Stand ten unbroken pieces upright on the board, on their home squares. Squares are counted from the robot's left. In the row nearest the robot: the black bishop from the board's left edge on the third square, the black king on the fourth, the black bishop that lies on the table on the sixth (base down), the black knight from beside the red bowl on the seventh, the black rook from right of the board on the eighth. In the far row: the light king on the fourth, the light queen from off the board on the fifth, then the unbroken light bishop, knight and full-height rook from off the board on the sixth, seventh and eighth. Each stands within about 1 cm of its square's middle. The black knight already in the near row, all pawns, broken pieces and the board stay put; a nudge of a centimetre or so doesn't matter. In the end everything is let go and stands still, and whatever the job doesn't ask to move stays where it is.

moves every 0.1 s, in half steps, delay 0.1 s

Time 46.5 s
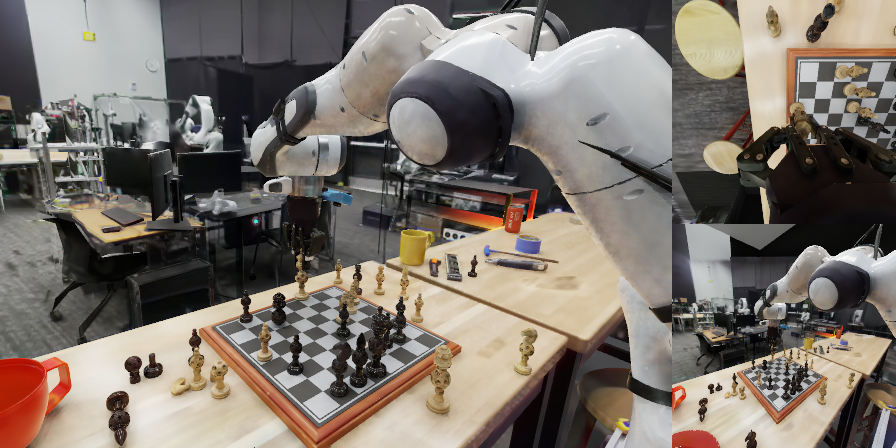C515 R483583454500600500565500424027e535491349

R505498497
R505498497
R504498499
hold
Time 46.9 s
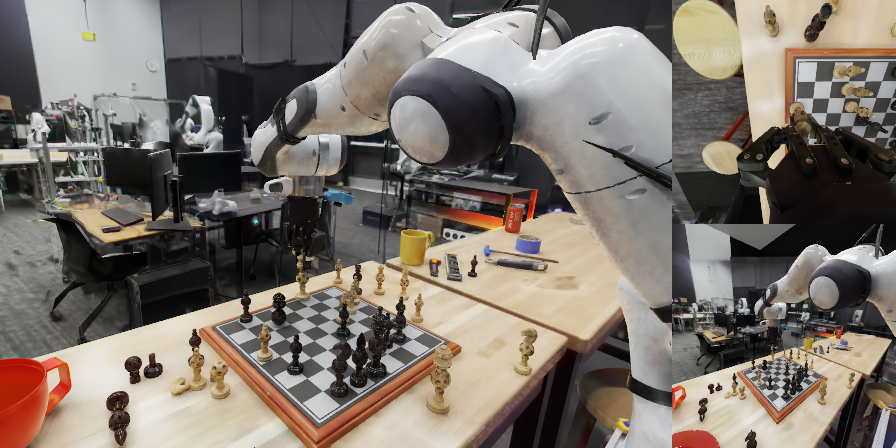C515 R483583453500600499565499424027e535490349

R498462501
R496426501
R489404491
R480394484
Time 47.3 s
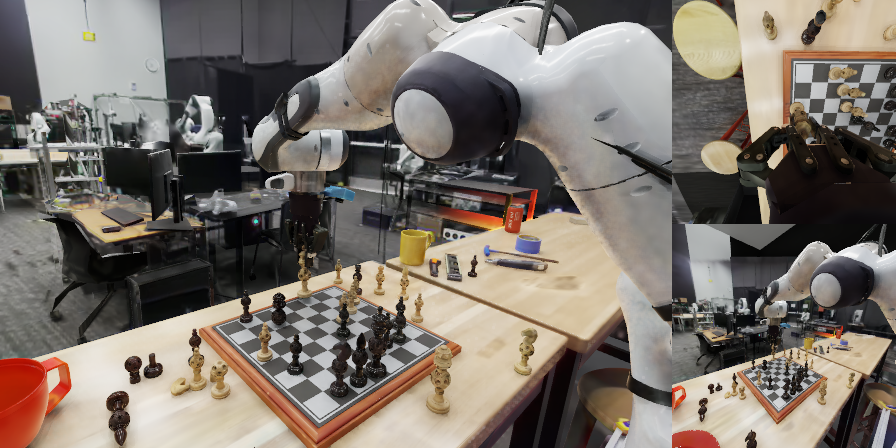C515 R484579453501600499566499425027e537488348

R467416464
R456442448
R448478436
R447506430
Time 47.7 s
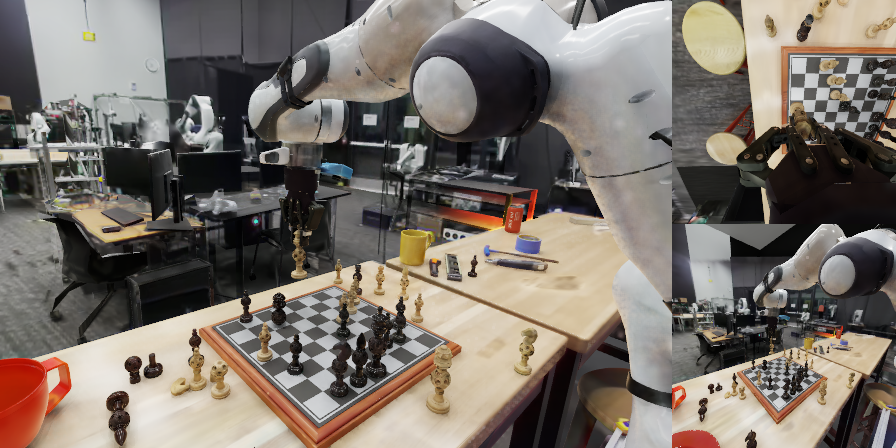C515 R480566447500600499566499425027e540484345

R458538439e501490473
R469552456e500494481
R477550477
R486546493505502504490
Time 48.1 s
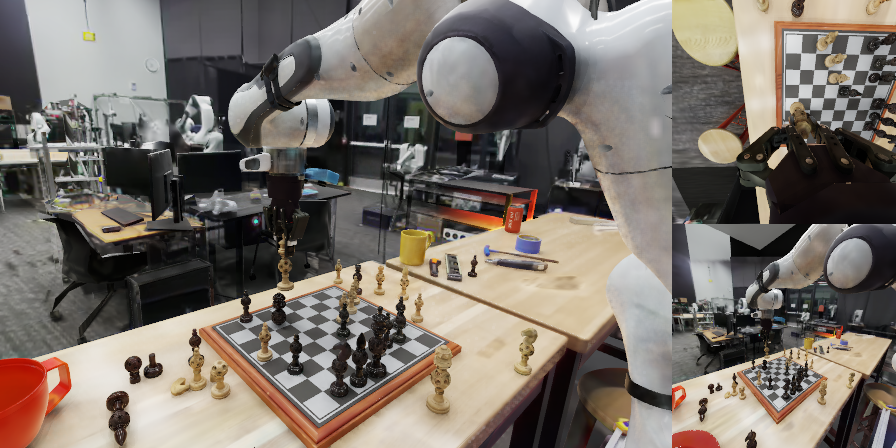C515 R474572436502600498566497425027e539483341

R489540502505502504490
R489534505505502504490
R487530506505502504490
R486526507505502504490
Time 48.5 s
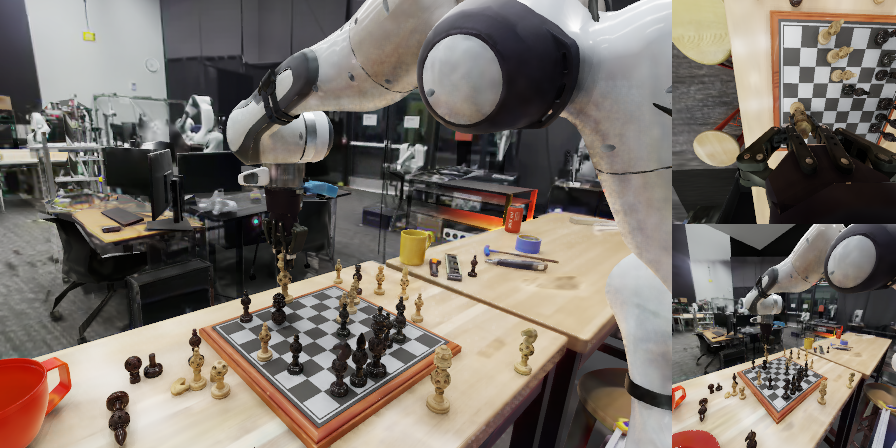C515 R475576435503600498566497425027e539483340

R485524510505502504490
R483524511503502505490
R484524513503502505490
R483526514503502505490
